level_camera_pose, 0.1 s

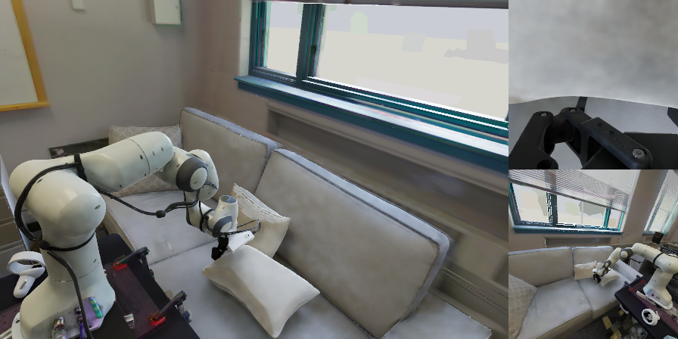R -92 1018 1068, -4 100 4, -69 0 -73, 79. Camera 1059, 2 45 89, 100 -4 0
R477755517496600504431500427079

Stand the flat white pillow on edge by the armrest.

R482753508495600504433500425079
